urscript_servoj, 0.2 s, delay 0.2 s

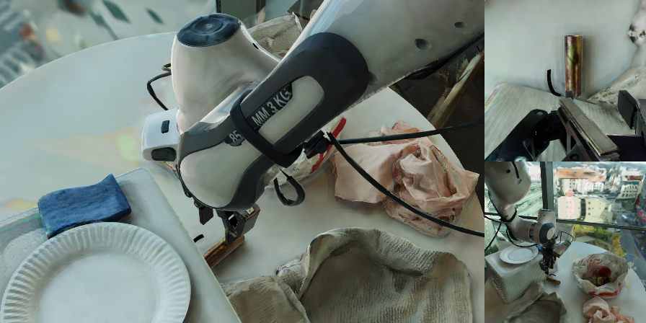R joints 12 45 -2 -102 2 148 -82, 628 120 109, -2 0 -100, -100 -1 2, 50. Camera 216 475 846, 48 -47 -74, -70 -72 0
servoj([0.2118, 0.7937, -0.0293, -1.7874, 0.0282, 2.5839, -1.4225])
rq_move(111)

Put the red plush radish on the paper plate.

servoj([0.2103, 0.8280, -0.0305, -1.7611, 0.0202, 2.6103, -1.4351])
rq_move(109)
